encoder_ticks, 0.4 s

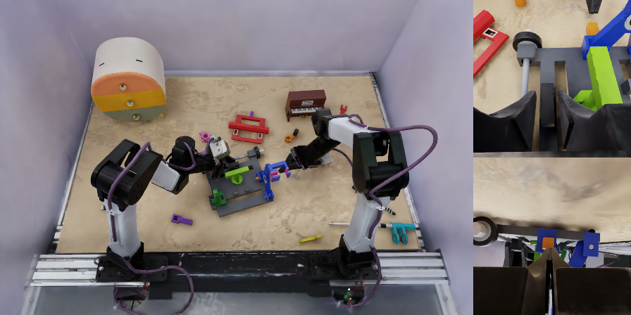R joints 7 112 69 -51 -32 73, 302 -150 48, -12 52 -84, -93 -36 -8, 0. L joints -27 113 37 55 44 15, 326 15 47, 29 -92 -25, -95 -30 0, 27. Camera -162 13 966, 49 -1 -87, -1 -100 0
2124,3322,2835,1470,1683,2879,0,1744,3330,2474,2674,2548,2216,27

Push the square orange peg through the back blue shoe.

2124,3322,2835,1470,1683,2879,0,1741,3331,2475,2677,2547,2215,24
